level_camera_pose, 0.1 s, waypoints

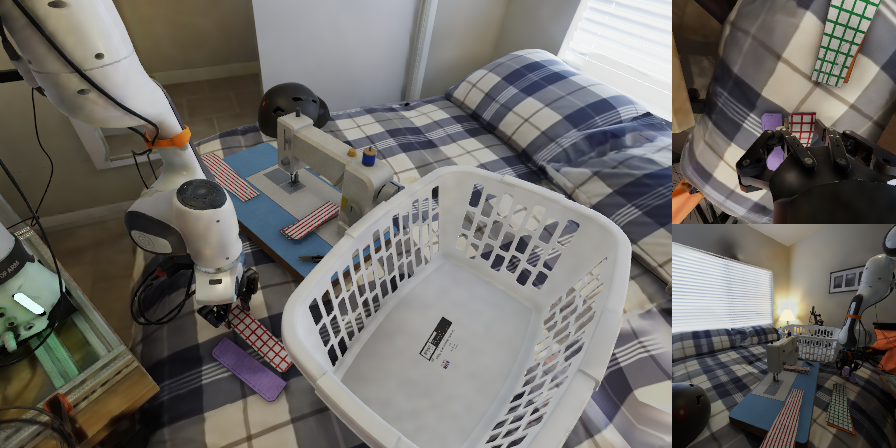R -204 686 412, -2 100 0, 60 1 80, 47. Camera 732, 1 70 71, 100 -2 0
R449672353498600500560501580047

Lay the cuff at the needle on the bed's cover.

R451676352500600500559500581036
